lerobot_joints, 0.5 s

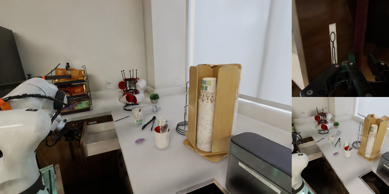R joints 67 74 18 -68 -74 117 47, 270 667 -117, 66 -11 -74, -71 22 -67, 28. Camera 135 -560 521, 55 79 -27, 81 -58 -6
{"j1.pos": 66.7, "j2.pos": 73.5, "j3.pos": 18.3, "j4.pos": -68.2, "j5.pos": -74.4, "j6.pos": 116.9, "j7.pos": 47.4, "grip.pos": 31}

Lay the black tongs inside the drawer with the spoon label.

{"j1.pos": 65.7, "j2.pos": 72.4, "j3.pos": 18.9, "j4.pos": -69.3, "j5.pos": -73.8, "j6.pos": 117.8, "j7.pos": 46.7, "grip.pos": 31}
